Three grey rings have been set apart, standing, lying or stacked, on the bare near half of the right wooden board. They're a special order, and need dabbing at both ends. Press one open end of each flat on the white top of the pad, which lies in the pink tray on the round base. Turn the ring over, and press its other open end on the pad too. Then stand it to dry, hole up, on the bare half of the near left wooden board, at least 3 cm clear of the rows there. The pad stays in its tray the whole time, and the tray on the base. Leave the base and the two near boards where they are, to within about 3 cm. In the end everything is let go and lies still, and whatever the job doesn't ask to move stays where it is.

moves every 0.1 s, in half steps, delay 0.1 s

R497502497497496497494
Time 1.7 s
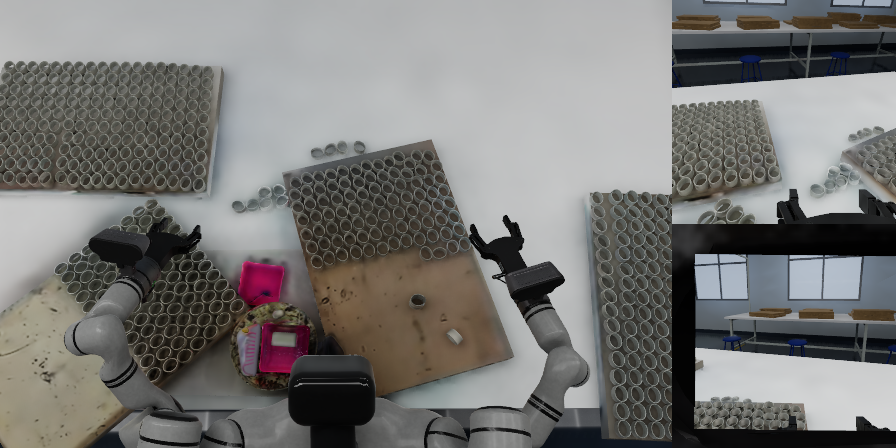C567 R580782369475527593596500526066e573773249 L419781369521557580597499475066e421770270

R493506494495494494494
R483512486489484485488
R475518478482478480488e567474492
R473520475479472472488e581466499
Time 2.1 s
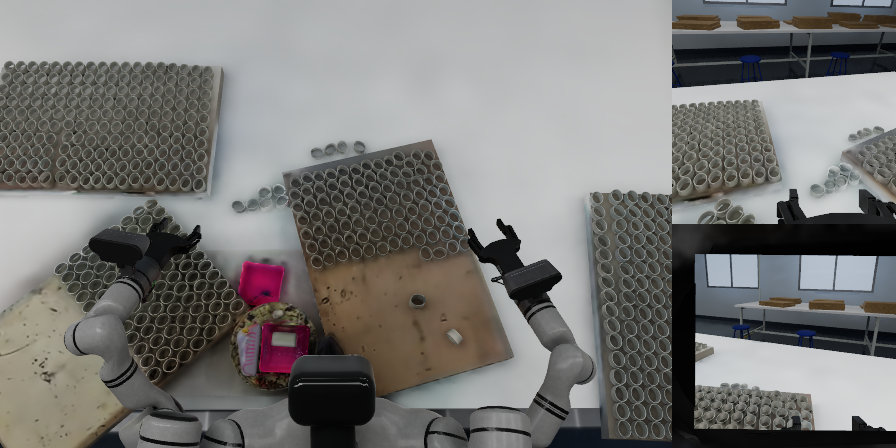C567 R577784366469535589594496534055e578771249 L419781369521557580597499475066e421770270

R477526469476470467488
R471526469476468465490
R469524470476466467495
R472524471476466467500
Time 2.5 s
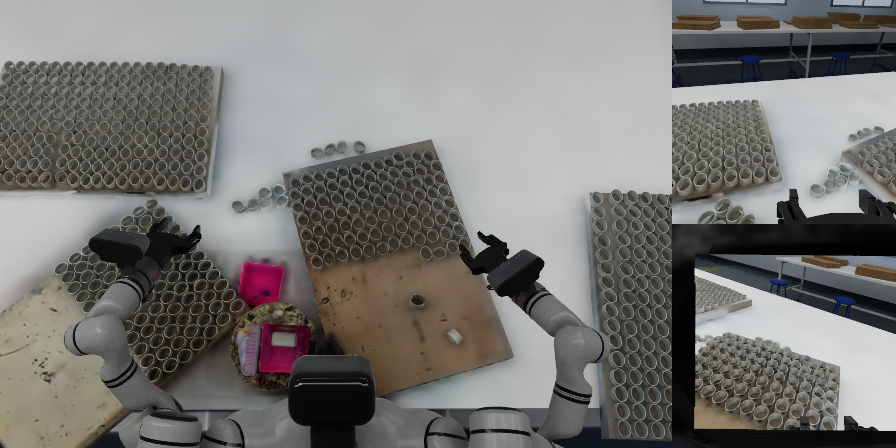C567 R571790360461557573582485555040e592764253 L419781369521557580597499475066e421770270

R472524471476466467500
R469522470476466467500
R472522471476468467500
R473520473476468467500
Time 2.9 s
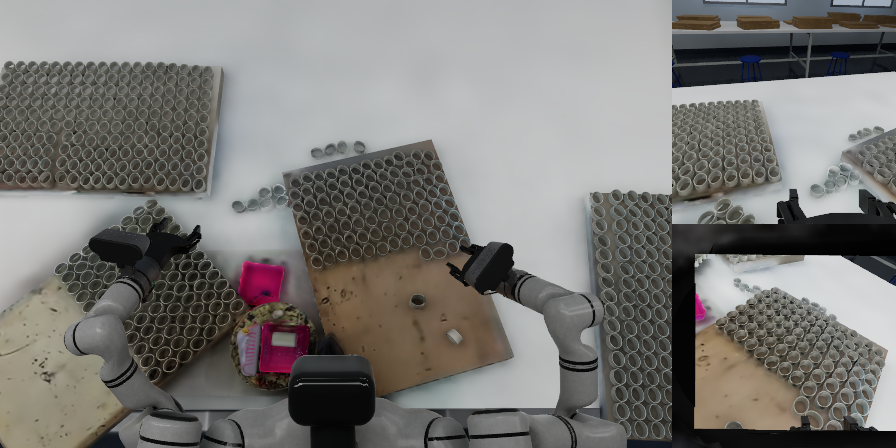C567 R564796353461577551562481576040e602756265 L419781369521557580597499475066e421770270

R473520473476468467500
R473520473476466467500
R471520474477466469500
R472518475477468469500
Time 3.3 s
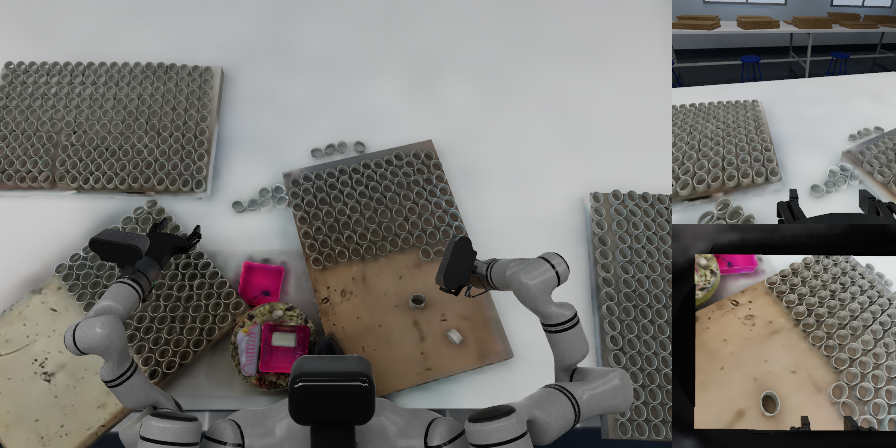C567 R557801346472592526537485592040e603748283 L419781369521557580597499475066e421770270

R470518476475468469500
R471516480479472472500
R471514480483474477500
R481510487488482483500
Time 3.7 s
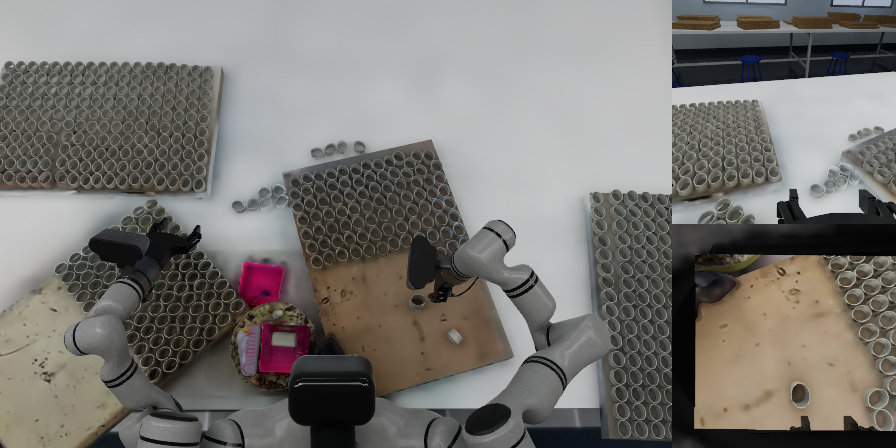C567 R552806340489599506514496599040e595742299 L419781369521557580597499475066e421770270

R486506493493488490500
R495502498496494495500
Re501490506
hold
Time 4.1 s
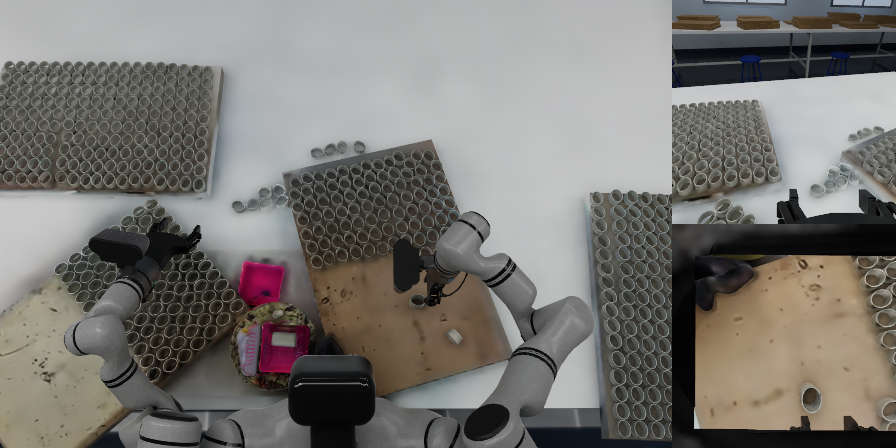C567 R550807338495600500507500600040e590741305 L419781369521557580597499475066e421770270

hold
hold
hold
R496510500
R492520497
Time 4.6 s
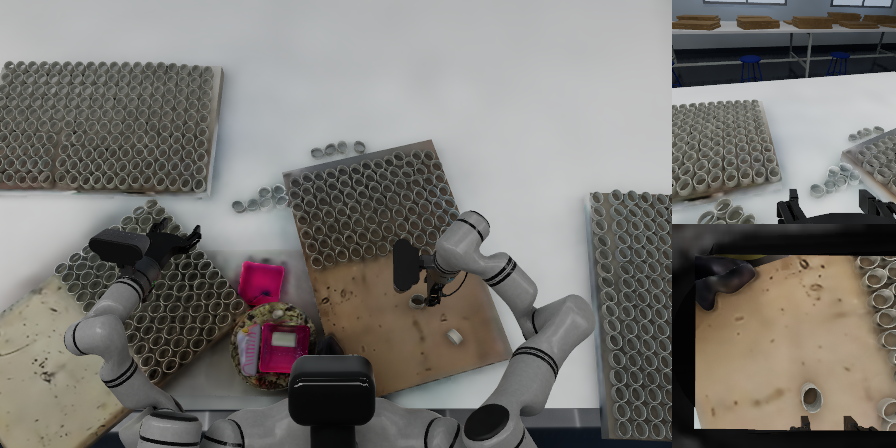C567 R550807338495600500507501600040e590740305 L419781369521557580597499475066e421770270

R486536493
R485550491
R485548491
R490540493
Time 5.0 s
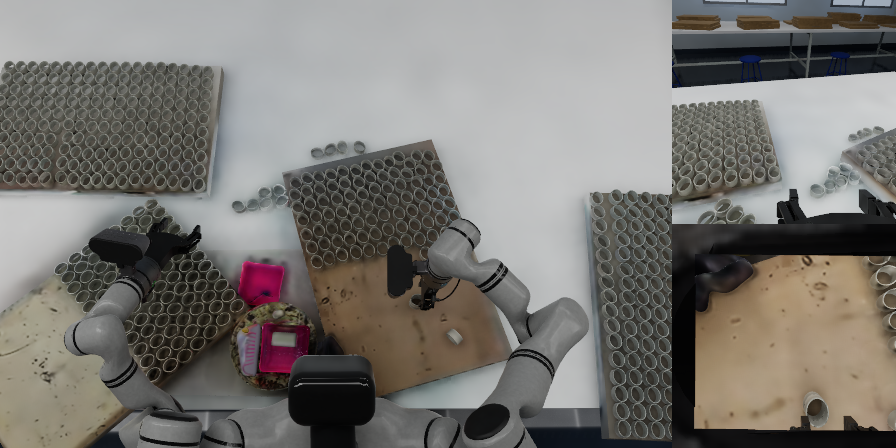C567 R548814338496600500507500600040e588744304 L419781369521557580597499475066e421770270

R494532496
R497528497
R499522498
R499516498
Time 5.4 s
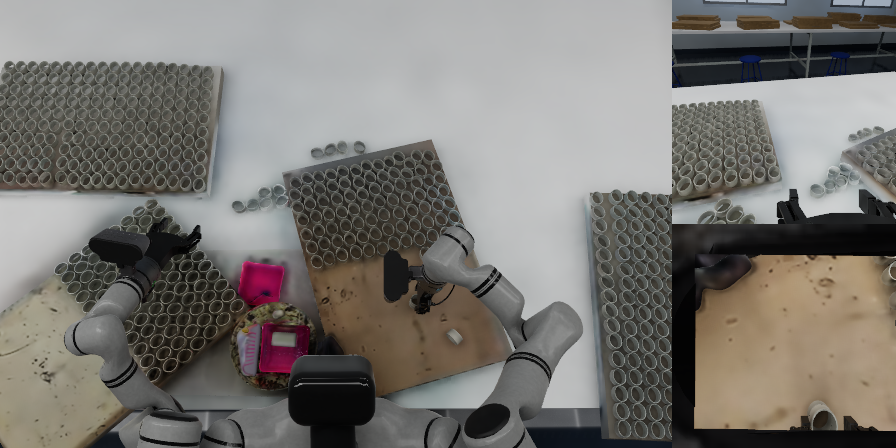C567 R546820338495600500507500600040e587747302 L419781369521557580597499475066e421770270

R499508498
R499504498
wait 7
R500500500500500500494
R500500500500500500494
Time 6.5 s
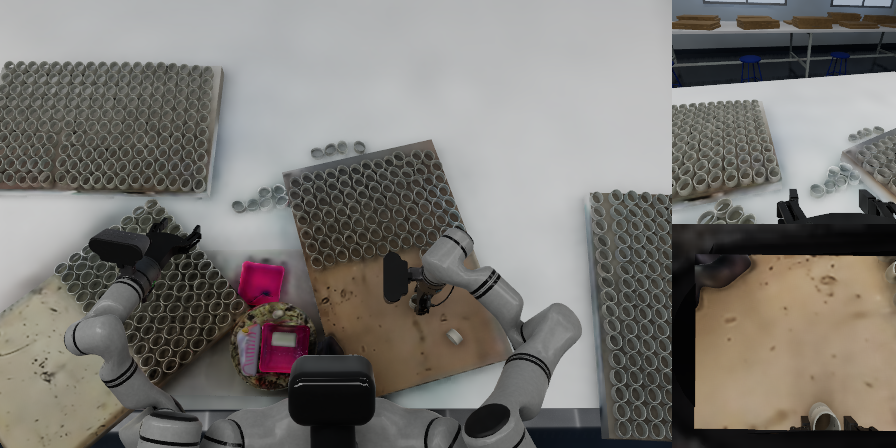C567 R546822337495600500507500600040e587747302 L419781369521557580597499475066e421770270

R500500500500500500488
R500500500500500500488
R500500500500500500488
R500500500500500500488
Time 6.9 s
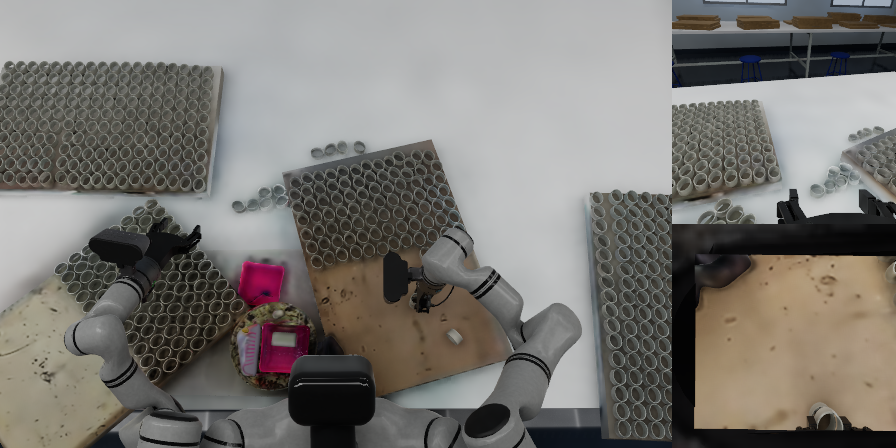C567 R546822337495600500507500600027e587747302 L419781369521557580597499475066e421770270

R500500500500500500494
R500500500500500500494
R500500500500500500494
R500500500500500500504
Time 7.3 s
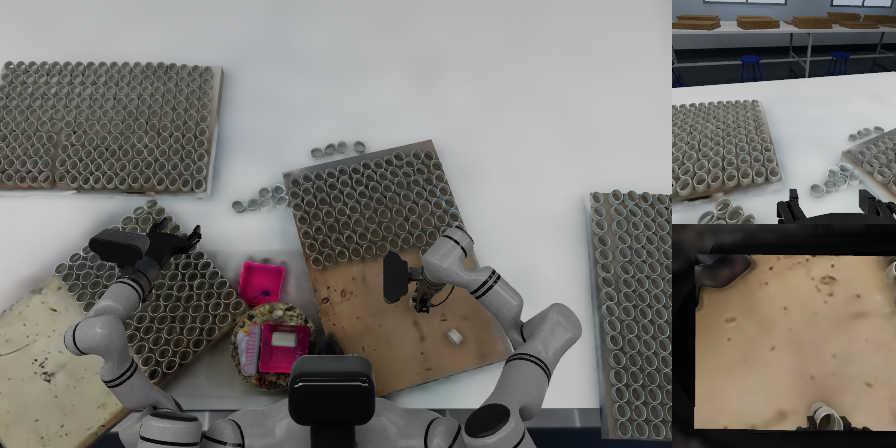C567 R546822337495600500507500600026e587747302 L419781369521557580597499475066e421770270

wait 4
R500494500
R500488500
R497470499502498499500
R496452502502496499500
R478444499500492500500
R460442498500490500500
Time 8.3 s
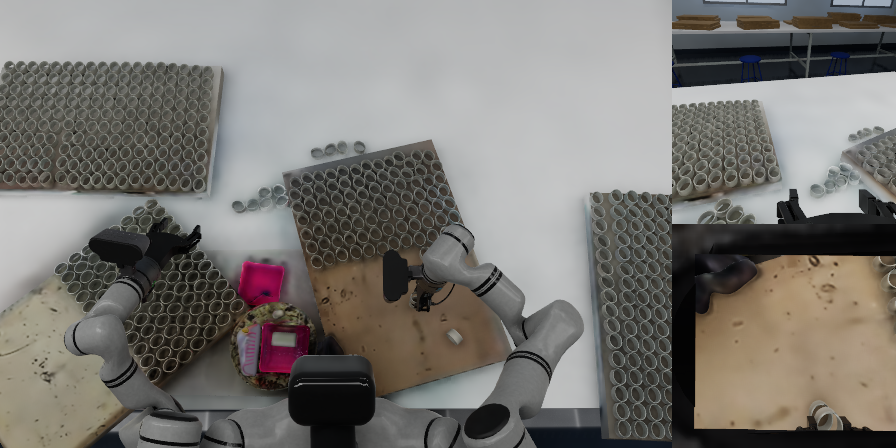C567 R545815337495600500505500600026e586745304 L419781369521557580597499475066e421770270

R426452496501484502500
R403462493502482499500
R387470487500480500500
R381474488500478500500
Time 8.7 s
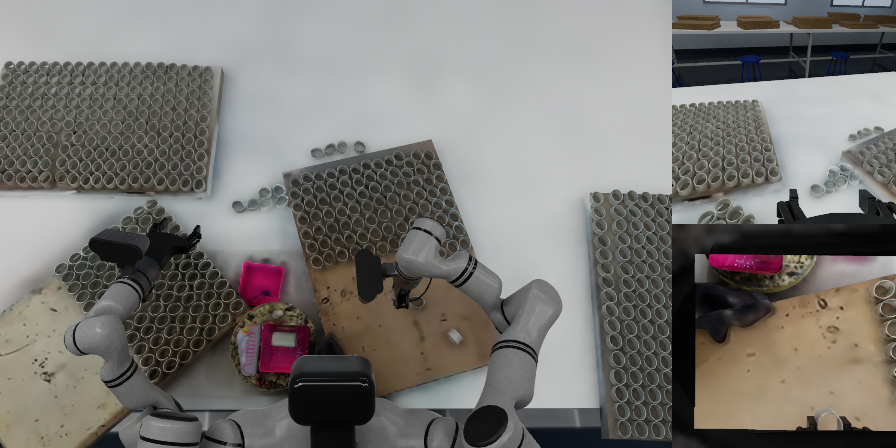C567 R533807336495600500497500600026e578741311 L419781369521557580597499475066e421770270

R380478481500480500500
R379478475500480500500e406468524
R383482464500480500500e409468517
R385484457501478502500
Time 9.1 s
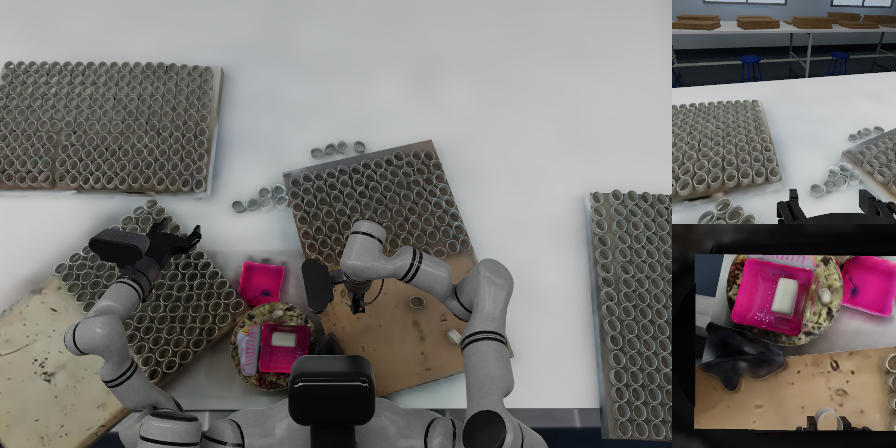C567 R506803332496600499482501598026e556736317 L419781369521557580597499475066e421770270

R389490447501478502500
R389492442500480500500
R402492447500482500500
R413492453501482502500
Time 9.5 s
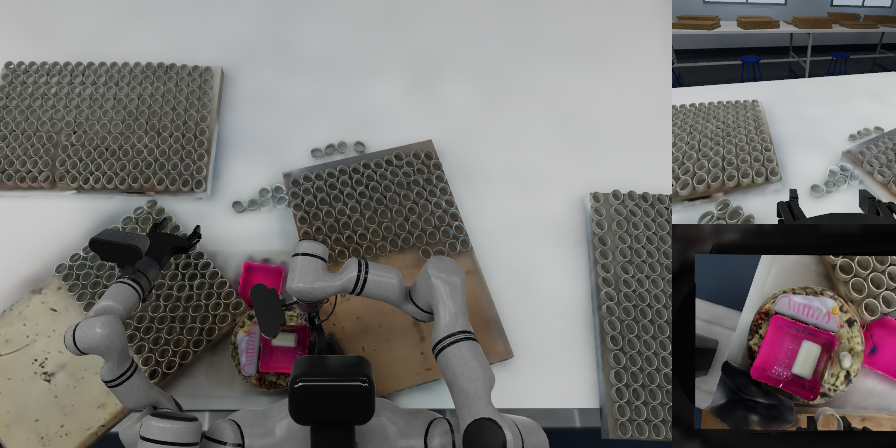C567 R484801322496600498469500595027e538731316 L419781369521557580597499475066e421770270

R442496469500488500500e451468489
R464496479500492500500e472468495
R484494494
R496496500
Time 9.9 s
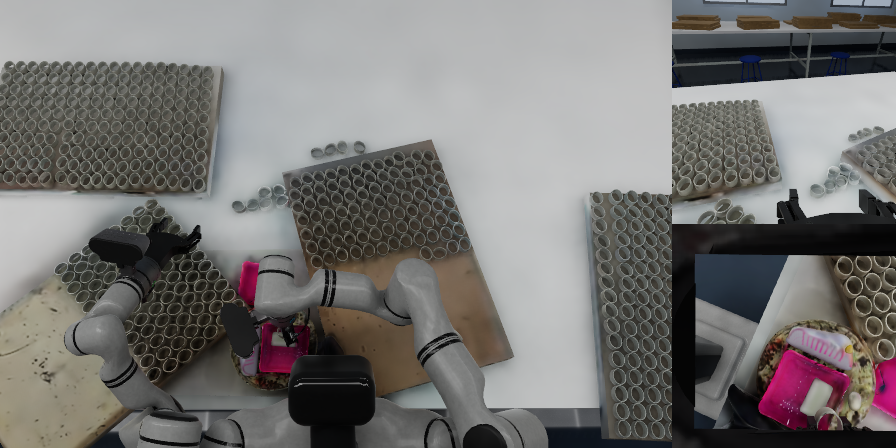C567 R473800316495600497462501592027e529727314 L419781369521557580597499475066e421770270

hold
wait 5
R497510497
R494522496
R489542494
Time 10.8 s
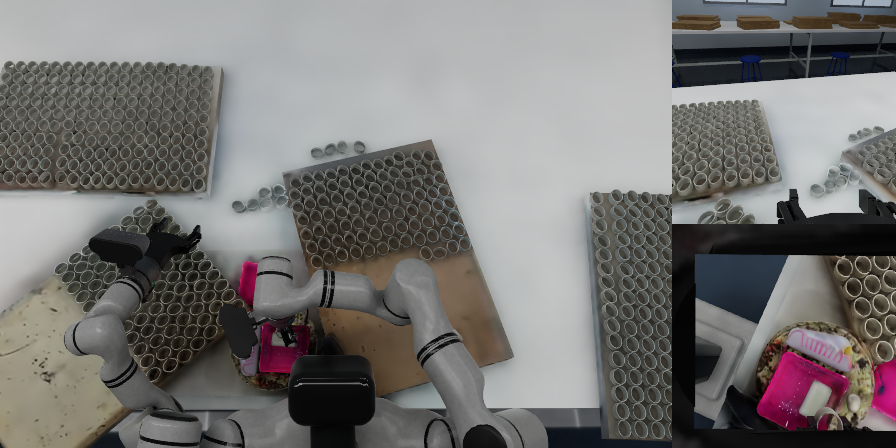C567 R473800316495600498462500592027e528726314 L419781369521557580597499475066e421770270

R486554493
R490548491e493504494
R494538492e496496500
R495524498
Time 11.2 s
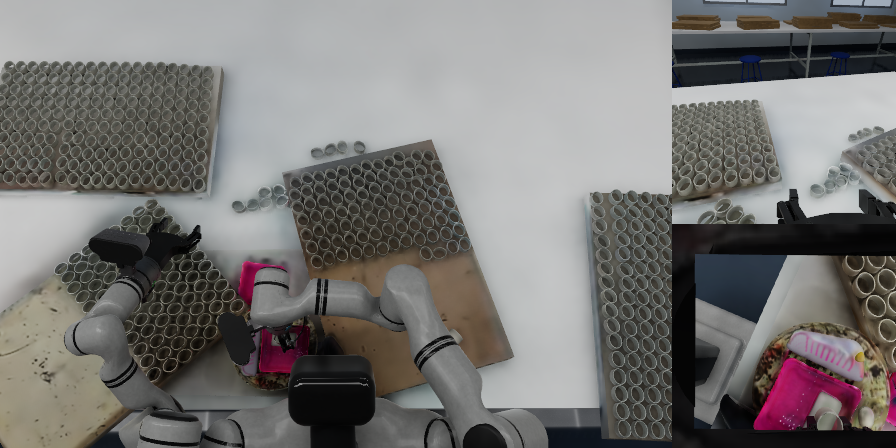C567 R471811315496600498461500592027e527729312 L419781369521557580597499475066e421770270

R498520501
R499518498
R499514498
R499508498e499488503
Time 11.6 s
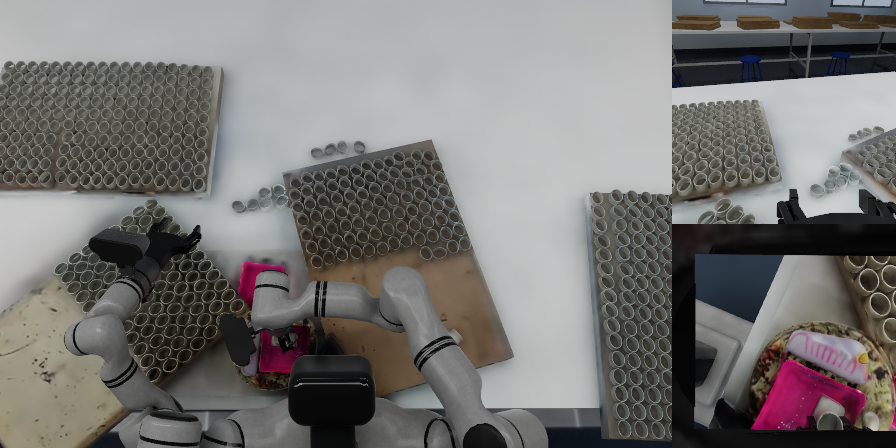C567 R470814315495600498462500592027e527730312 L419781369521557580597499475066e421770270

R500504500e500486504
hold
hold
hold
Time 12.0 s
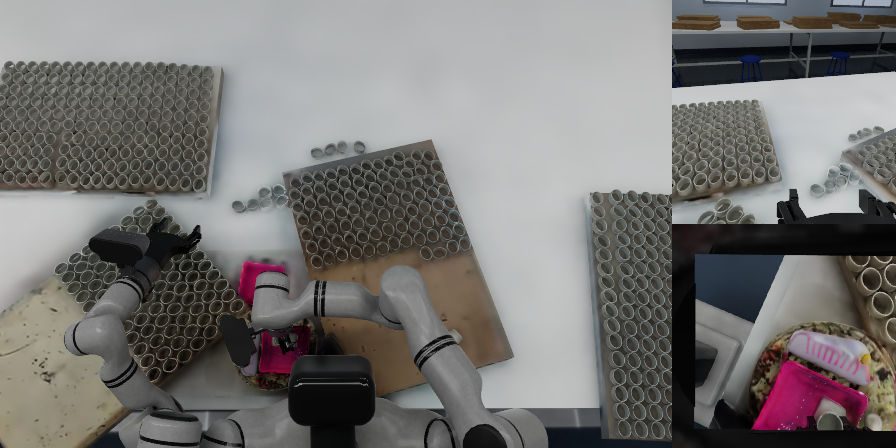C567 R470815315495600498462500592027e527728313 L419781369521557580597499475066e421770270

hold
R500502500
hold
R500502500
R500504500
Re499486503
Re499486503
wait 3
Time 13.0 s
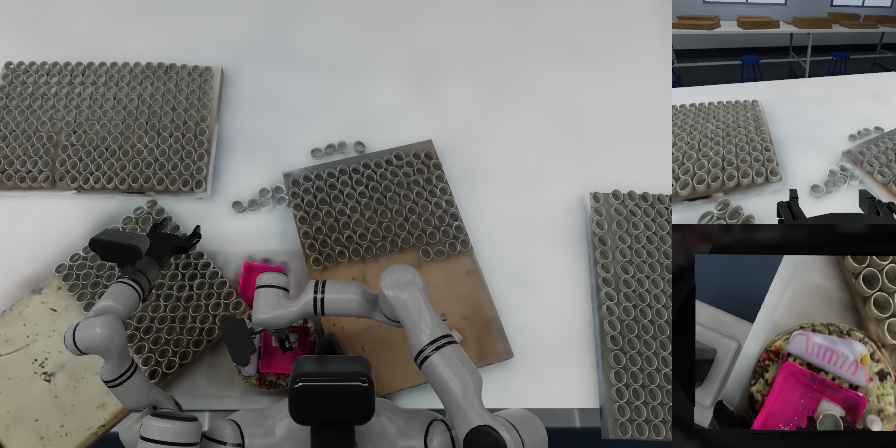C567 R470815315495600498462500592027e526727313 L419781369521557580597499475066e421770270

hold
hold
hold
hold
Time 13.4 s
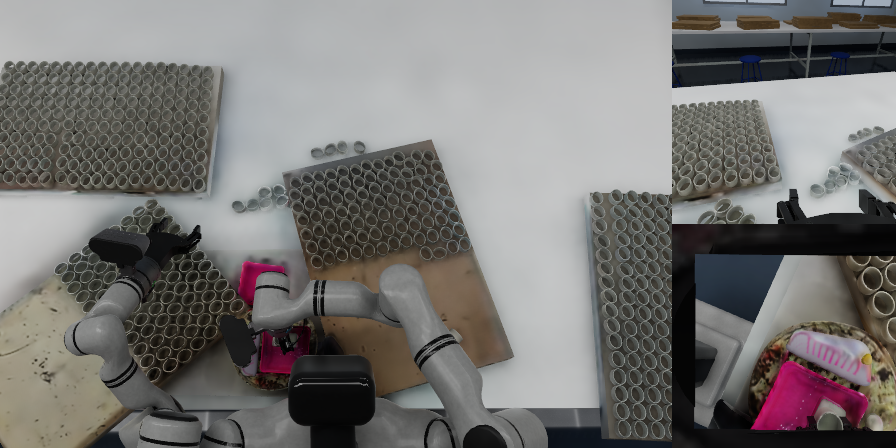C567 R470816315495600498462500592027e526727313 L419781369521557580597499475066e421770270

hold
R500494500 L508498494498504496494
R500490500 L514496487498508495494
R500474500 L529492472492514488488
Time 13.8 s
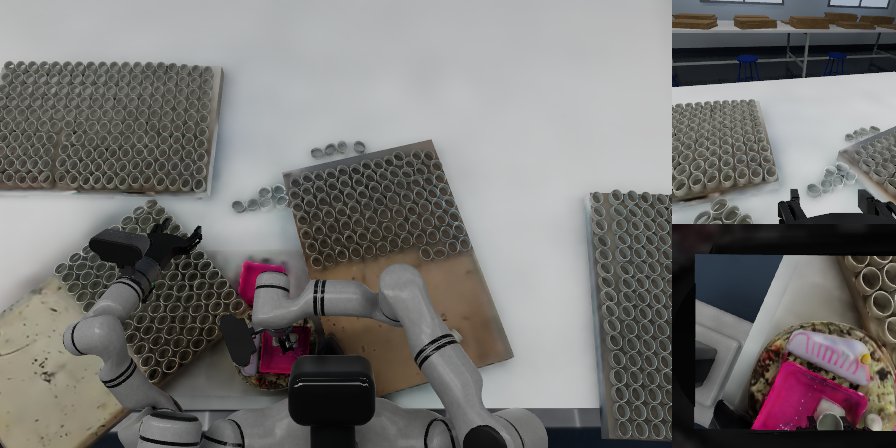C567 R470815315495600498462500592027e526727313 L420781369523557579596498474064e421770270

R500458500 L545488458489522481488
R503448503503498512500e536466526 L559484445487530475490e453478499
R506444504504496520500e566470534 L566480438483534472495e455476502
R512450512503494531500 L567480433483534472500
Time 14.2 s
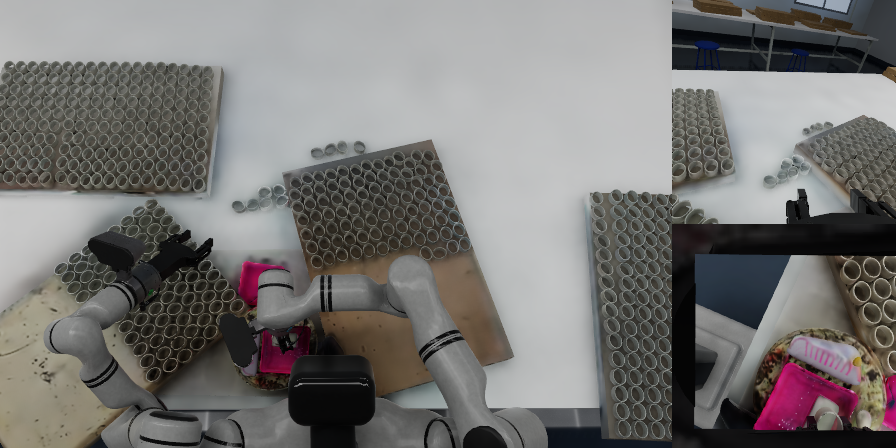C567 R470808314492600498461498592027e529722315 L430779361542557570590483460049e414768271

R511458515505492541500 L567478435485534472500
R518464516505494546500 L571478433485536472500
R517464514504492549500 L569476434485536472500
R520466515506492548500 L572476435484536470500e482486504
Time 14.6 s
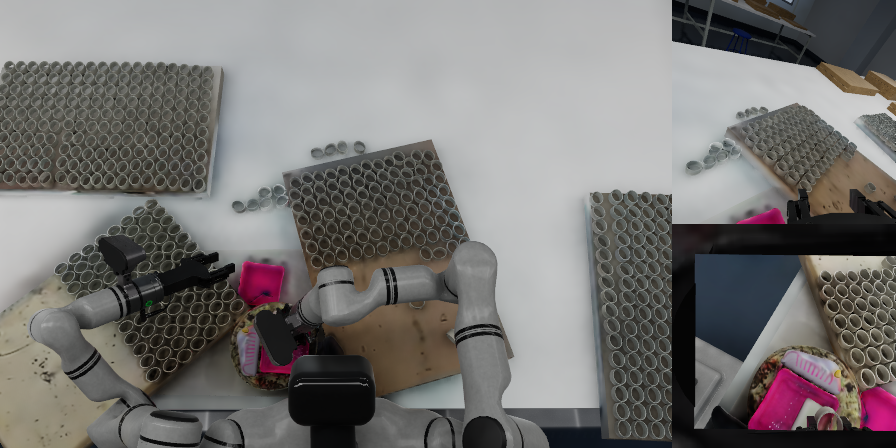C567 R472797315461592500457482588027e557725320 L446774345572552546568457441047e409764273

R520466515506494548500 L572478435482536471500e482488499
R520468515504494549500 L566478436483534472500
R522468514502496549500e617566413 L567478433485534472500
R522468510500496548500e595564403 L563480441486530473500
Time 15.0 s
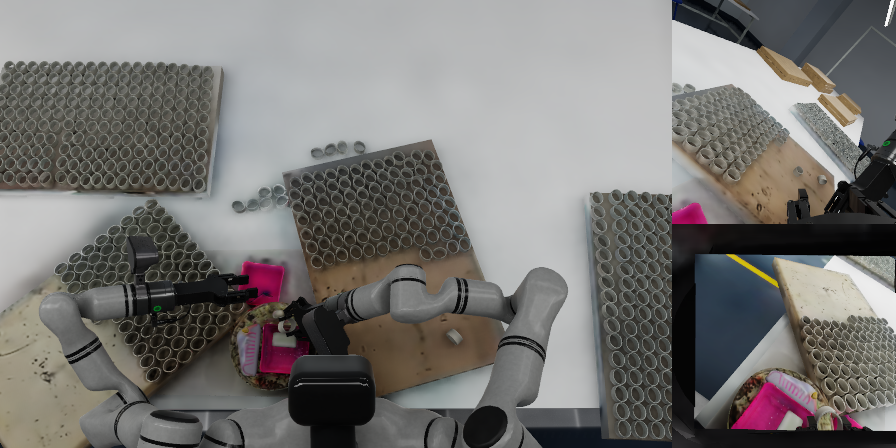C567 R475790317431572499459462583027e583736310 L461770331591538519540437433047e407762274

R518468507500496548500 L556482449488528477500e498500501
R517466510500496548500 L537486466493520484500e486494493
R517464508498496549500 L517492484495508489500
R515464504496494550500 L508498492496502495500
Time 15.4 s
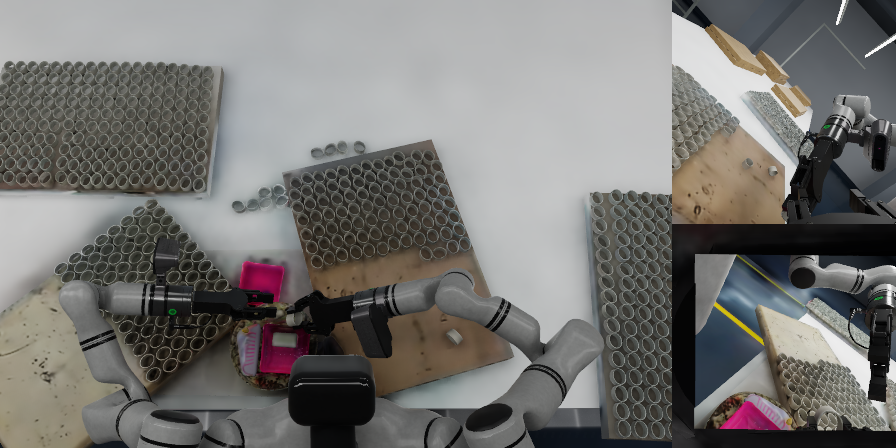C567 R479782319410544496470445578027e595749292 L471767322597525500519428433047e408762275

R513464501496492550500 L503500497
R512460501499490551500 Le480488489
R511458500500490550500 Le475486487
R510462498499490547500 L495498502
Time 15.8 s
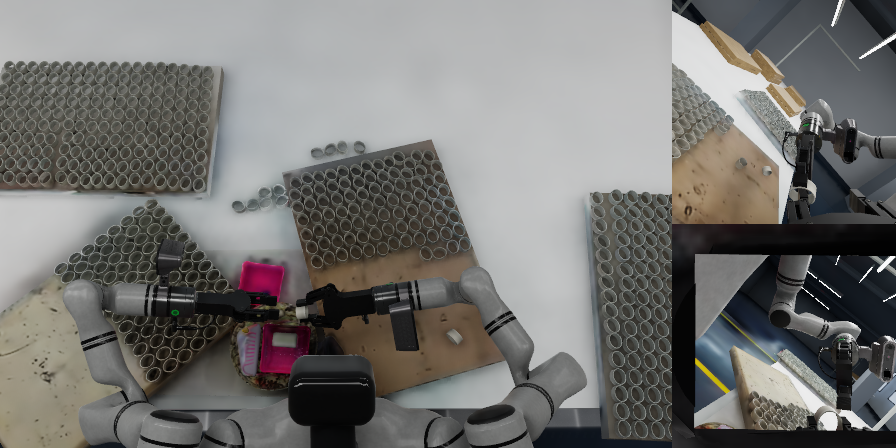C567 R482775321401510490486435575026e589760283 L472767321597524499517427434047e406762274

R508466499500490539500
R502472499501494528500
R499480498501496517500
R501490497500498509500 Le484490494
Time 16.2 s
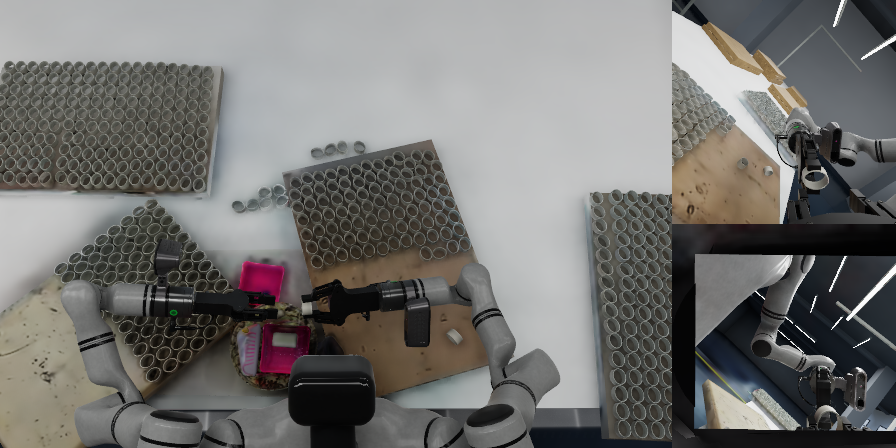C567 R484770321402487486498432574026e581764285 L471766321597524499517427434047e405761274

R499494498 Le486490493
hold
hold
hold
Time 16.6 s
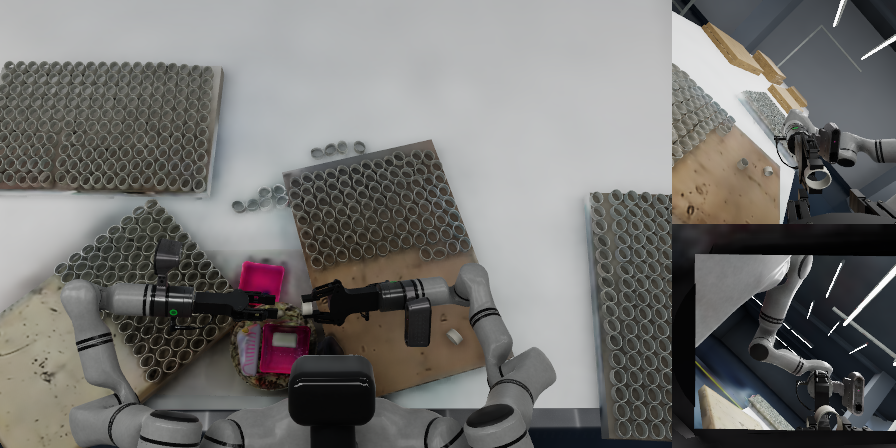C567 R484769321402484485499433574026e579764286 L471766321597524499517427434047e404760273

L515504500503500501500
L529506500
L545508502504500498500
L554510502505500498500
L547510501
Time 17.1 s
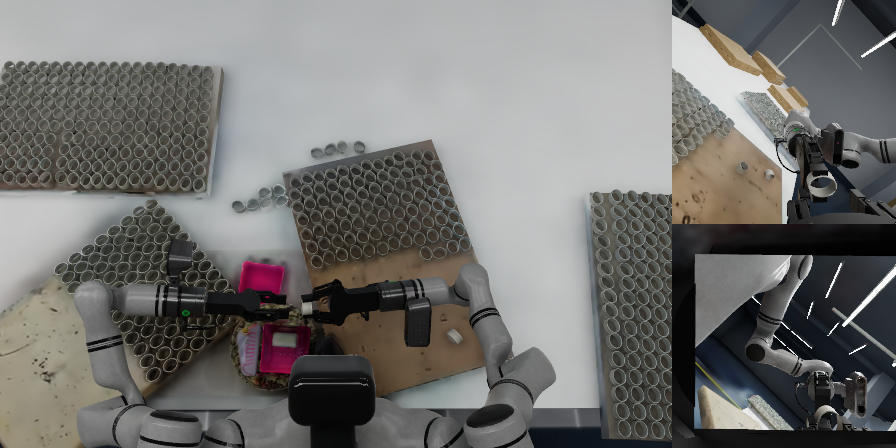C567 R484769321402484485500433574026e579765286 L476767321597524500518429432047e406762272

L538508501
L526506499
L519504498
L509504500
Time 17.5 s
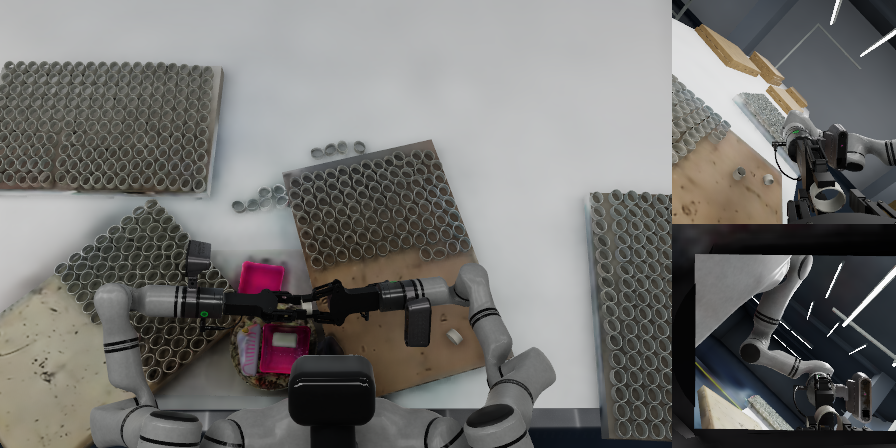C567 R484769321402484485500433574026e579765286 L485769321597524500517430431047e410765272

L504502500
hold
hold
L500500500500500500494
L500500500500500500494
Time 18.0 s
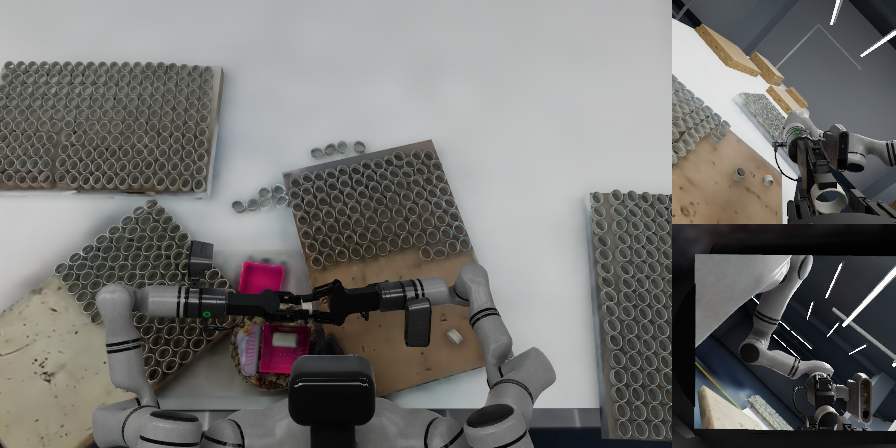C567 R484769321402484485500433574026e579765286 L485769321597524500517430431047e411765272

L500500500500500500488
L500500500500500500488
L500500500500500500488
L500500500501500502488
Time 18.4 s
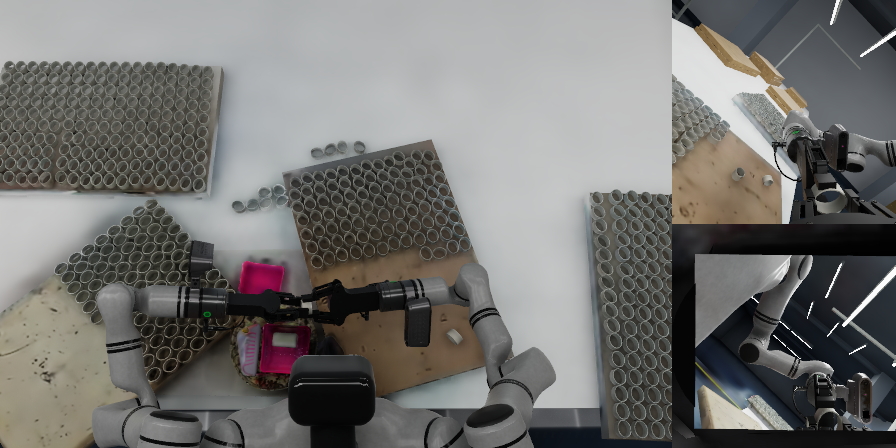C567 R484769321402484485500433574026e579765286 L486769321597524500517430431035e411765272

L500500500501500502494
L500502500500500500494
L500502500498500501494
L500502500498500501504
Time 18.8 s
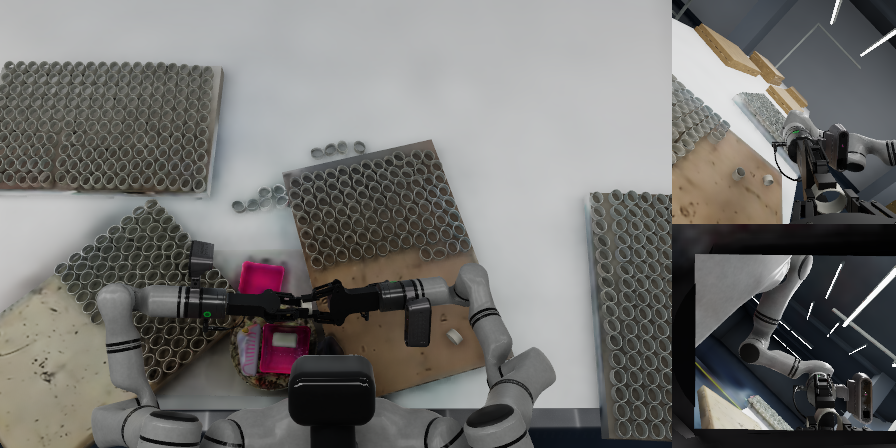C567 R484769321402484485500432574027e579765286 L486769321597524500517430431034e411765272

L500500500
hold
R500500500500500500519
R500500500500500500519
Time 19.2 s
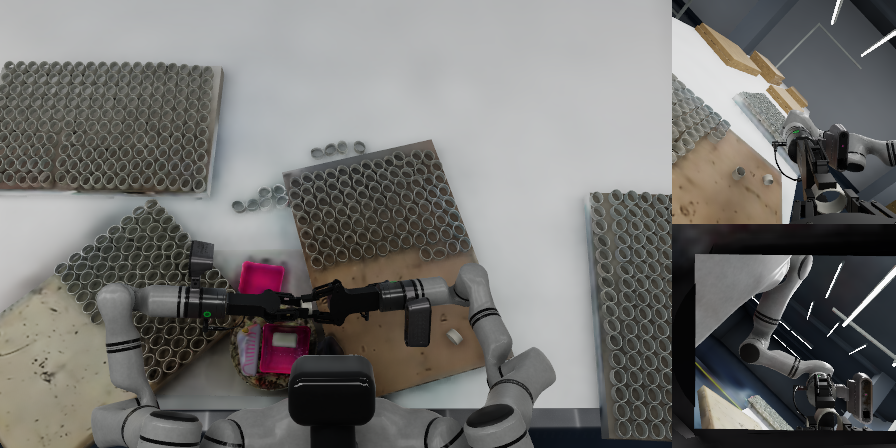C567 R484769321402484485500433574029e579765286 L486769321597524500518429431034e411765272

R500500500500500500513
hold
hold
hold
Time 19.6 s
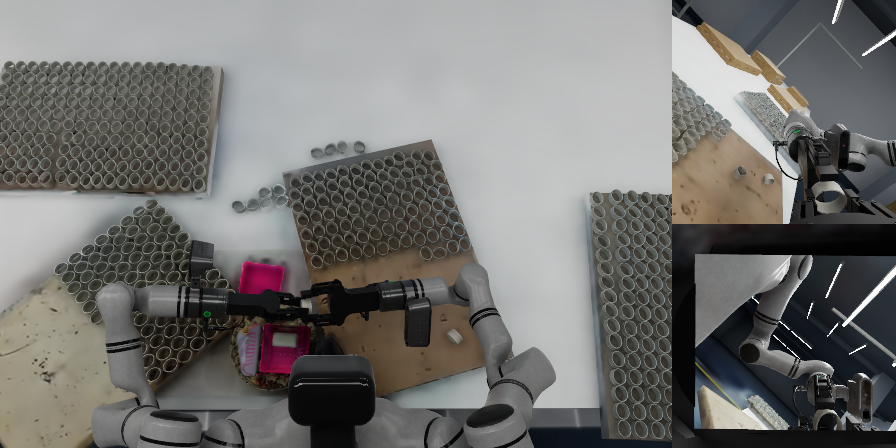C567 R484769321402484485500433574044e580764286 L486769321597524500518429432034e411765272

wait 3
R512502501 L496500502
R521504504 L492498501
R537512510503498492500 L480500500500500504500
R549518511504496485500 L471500500499498507500
R557528514510494474500 L470510496496496520500
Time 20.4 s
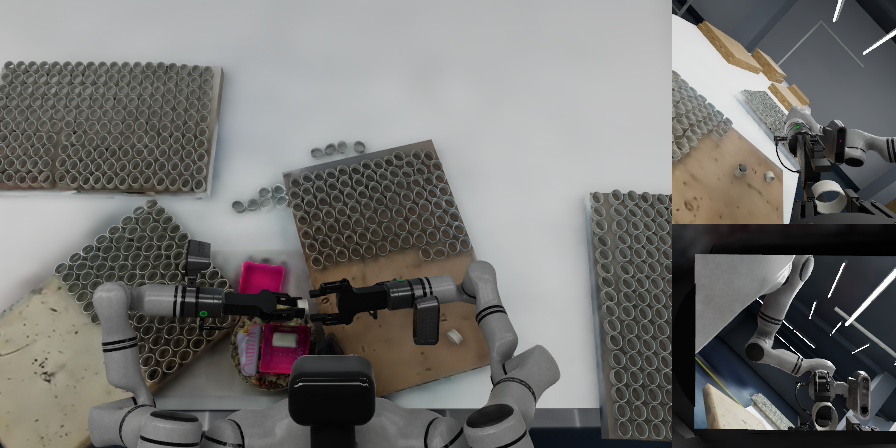C567 R490770322402487484497432573044e582762288 L483769321597526500519429432034e409764272

R557536516512492464500 L470520492493494529500
R559540520515490456500 L477532493491492539500
R561542519516488453500 L483540492488492547500
R560542521518488452500 L485540491489494549500
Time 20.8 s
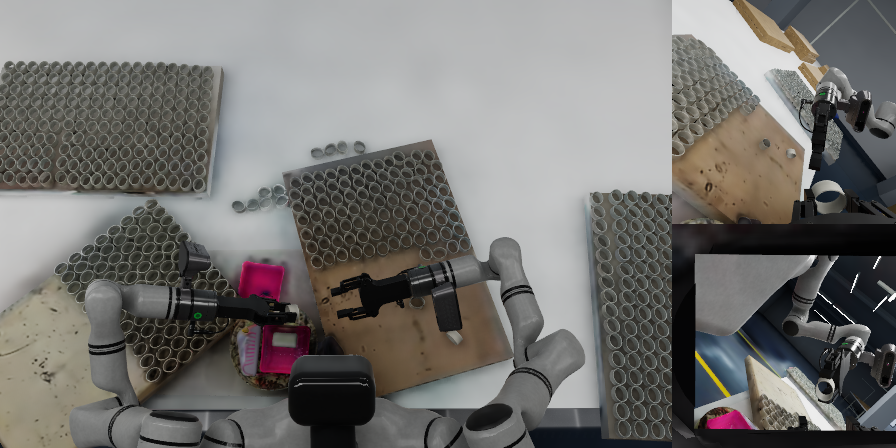C567 R500777325403510478478430568044e589755293 L479773320590544501535430437034e404761272

R560542521518488452500 L483540492492494550500
R560542521518488452500 L485540491492494550500
R561542523518488452500 L486538493491494548500
R561540523518488452500 L486536493491494548500
